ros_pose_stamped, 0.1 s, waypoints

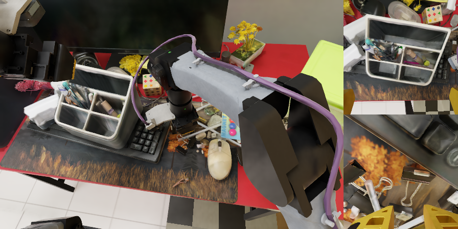R 335 55 35, -2 -1 -100, 88 48 -2, 25. L 279 298 302, 45 -1 -89, 0 -100 1, 93. Camera 56 -1 558, 50 15 -85, 15 -98 -8
right_pose: {position: {x: 0.3352, y: 0.0547, z: 0.0350}, orientation: {x: -0.512, y: -0.859, z: 0.008, w: 0.006}}
right_gripper: {position: 0.0251}
left_pose: {position: {x: 0.2791, y: 0.2981, z: 0.3021}, orientation: {x: 0.973, y: 0.000, z: 0.232, w: 0.004}}
left_gripper: {position: 0.0930}

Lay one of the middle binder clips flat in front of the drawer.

right_pose: {position: {x: 0.3343, y: 0.0623, z: 0.0225}, orientation: {x: -0.524, y: -0.852, z: 0.007, w: 0.005}}
right_gripper: {position: 0.0244}
